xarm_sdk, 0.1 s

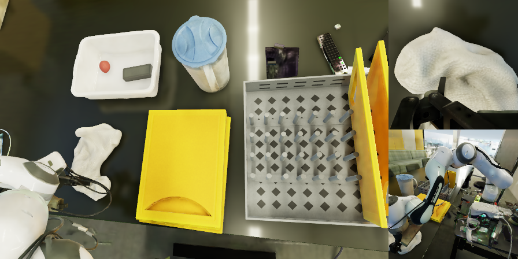R 470 466 47, -4 -2 -100, 0 100 -2, 88. Camera 453 -195 906, 25 24 -94, 6 -97 -24
arm.set_servo_cartesian([470.0, 466.3, 47.1, -179.0, -2.2, -180.0])
arm.set_gripper_position(850)

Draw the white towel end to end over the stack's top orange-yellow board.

arm.set_servo_cartesian([481.2, 473.9, 20.1, -180.2, 0.0, -179.8])
arm.set_gripper_position(462)
